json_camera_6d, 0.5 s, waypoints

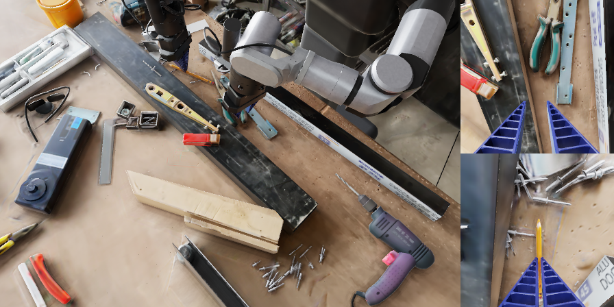R -146 -269 1195, 7 55 83, 48 -75 46, 6. L 33 -110 1008, -8 34 94, 82 -52 26, 32. Camera 959, -1 -45 -89
{"right": {"position": [-0.146, -0.269, 1.195], "rotation": [-0.877, -0.368, 0.310, 0.477, -0.752, 0.456], "gripper": 0.006}, "left": {"position": [0.033, -0.110, 1.008], "rotation": [-0.573, -0.785, 0.235, 0.815, -0.516, 0.261], "gripper": 0.032}}

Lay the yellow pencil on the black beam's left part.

{"right": {"position": [-0.175, -0.330, 1.155], "rotation": [-0.879, -0.366, 0.306, 0.473, -0.749, 0.464], "gripper": 0.000}, "left": {"position": [-0.015, -0.206, 1.083], "rotation": [-0.429, -0.854, 0.296, 0.902, -0.386, 0.194], "gripper": 0.033}}
